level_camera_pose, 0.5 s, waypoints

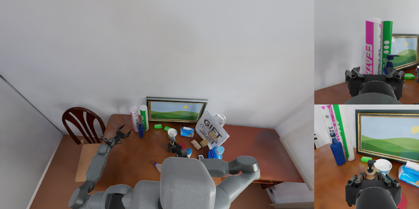R 165 1177 503, -30 53 79, 93 0 36, 36. L -242 1152 642, 54 12 84, 84 0 -54, 89. Camera 1366, 2 78 63, 100 -3 0
R541794376470553579593500536036 L440788411554512584584500446089

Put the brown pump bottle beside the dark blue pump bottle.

R503796403461553576589500546021 L440788411553512584584499446089
